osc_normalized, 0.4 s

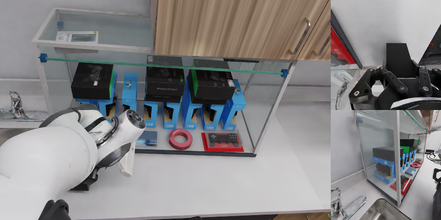R 372 -47 96, 3 51 -86, -100 8 1, 60. Camera -122 -204 923, 69 -14 -71, -10 -99 10

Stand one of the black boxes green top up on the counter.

[0.000, 0.003, -0.084, -0.005, -0.003, -0.001, 0.51]
